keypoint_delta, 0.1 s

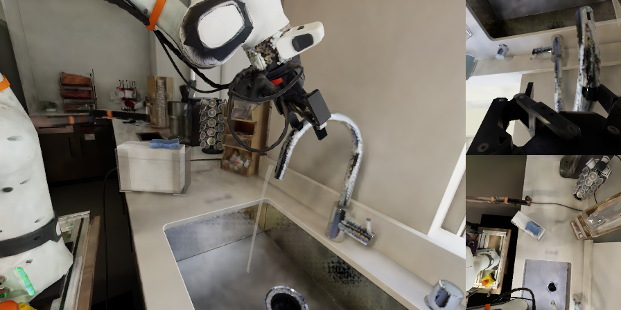R 176 90 461, 56 81 17, -30 1 95, 88. Camera 422, 2 31 95, 100 -6 0

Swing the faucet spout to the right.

R525495456509499536469498519
